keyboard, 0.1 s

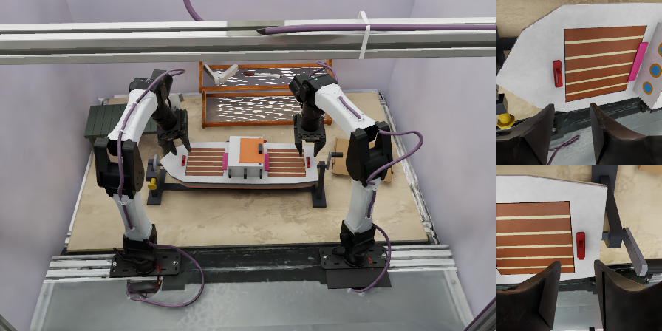R 182 991 923, 1 99 14, 100 -1 -2, 40. L -203 968 917, 29 94 20, 95 -30 3, 39. Camera 1172, 0 75 66, 100 0 0

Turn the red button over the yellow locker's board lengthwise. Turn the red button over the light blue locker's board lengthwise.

L> d2 f2 w2 k1 e1 j2
